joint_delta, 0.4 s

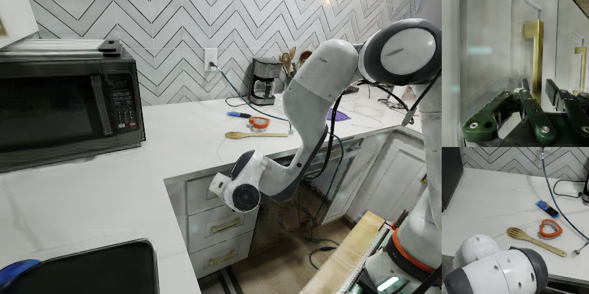R joints 6 31 22 -130 -102 129 44, 538 150 -144, 60 -44 -67, -68 17 -71, 30. Camera 87 610 477, 63 -56 -54, -63 -78 6

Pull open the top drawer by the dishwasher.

R497489506478495508513489
